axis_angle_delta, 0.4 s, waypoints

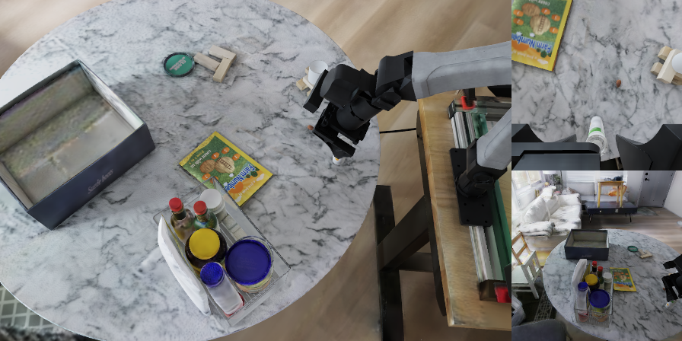R 305 -52 80, 32 -13 -94, -38 -93 0, 67. Camera 468 454 905, 4 -46 -89, -100 -7 -1

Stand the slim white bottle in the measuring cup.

position: 0.1 -0.1 -0.4; rotation: 0.61 0.58 0.53 0.9; gripper: 6.6
